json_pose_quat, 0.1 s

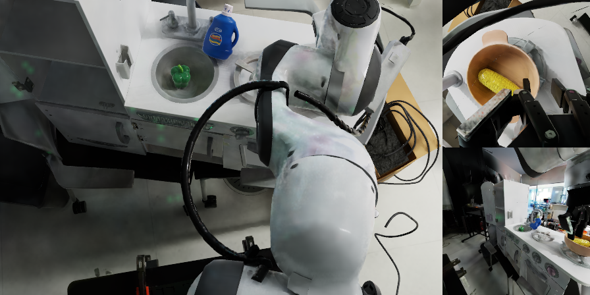R 639 -320 374, 9 -15 -98, -75 64 -17, 35. Camera 231 -27 1268, 33 -4 -94, -13 -99 0
{"arm": {"position": [0.639, -0.320, 0.374], "rotation": [0.009, -0.415, 0.906, -0.087], "gripper": 0.035}}

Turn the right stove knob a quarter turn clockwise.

{"arm": {"position": [0.589, -0.319, 0.372], "rotation": [-0.101, -0.473, 0.857, -0.176], "gripper": 0.034}}
